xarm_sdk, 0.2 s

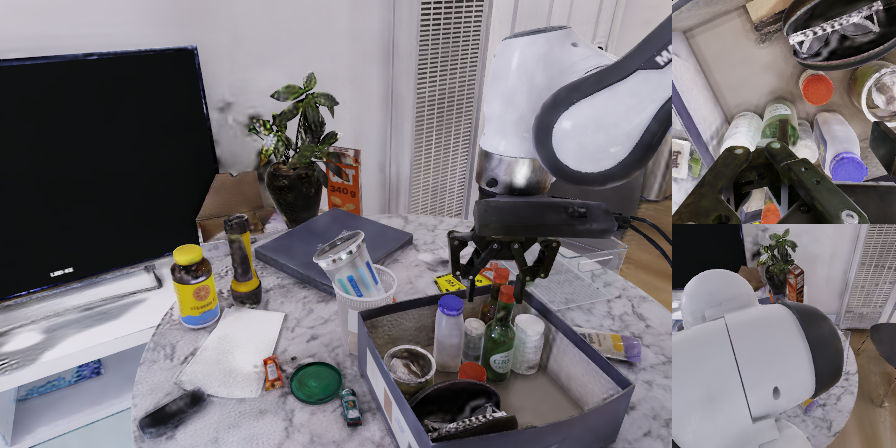R 489 76 209, -1 1 -100, 76 65 0, 62. Camera 261 595 596, 65 -61 -45, -70 -72 -3
arm.set_servo_cartesian([489.5, 75.6, 209.4, -179.9, -0.5, 130.8])
arm.set_gripper_position(603)

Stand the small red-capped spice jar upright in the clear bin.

arm.set_servo_cartesian([498.7, 75.6, 202.1, -179.9, -0.1, 130.2])
arm.set_gripper_position(609)
